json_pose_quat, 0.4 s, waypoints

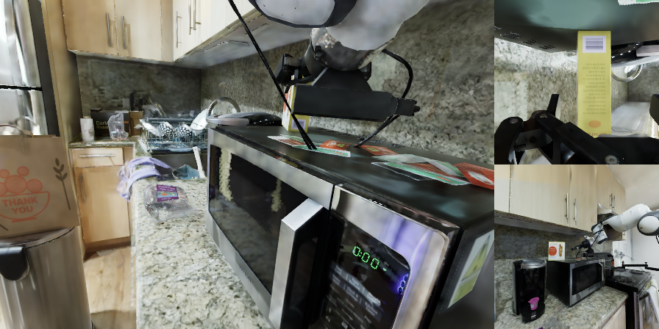R 754 -206 385, 68 64 -36, -68 73 1, 88. Camera 315 -465 366, 70 66 -28, 70 -71 7
{"arm": {"position": [0.754, -0.206, 0.385], "rotation": [0.525, -0.300, 0.768, 0.210], "gripper": 0.088}}

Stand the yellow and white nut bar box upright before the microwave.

{"arm": {"position": [0.800, -0.164, 0.377], "rotation": [0.528, -0.296, 0.769, 0.205]}}
